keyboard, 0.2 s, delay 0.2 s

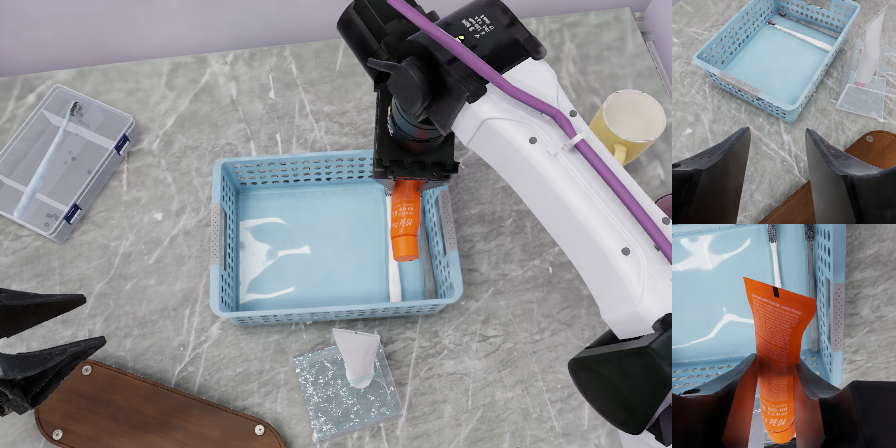R 77 573 296, 2 95 30, 100 0 -7, 26. L -232 519 121, 81 21 55, 56 0 -83, 44. Camera 743, 0 92 39, 100 0 0

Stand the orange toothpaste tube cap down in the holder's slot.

R> a25 r15 s7 i7 q1 l1 x26
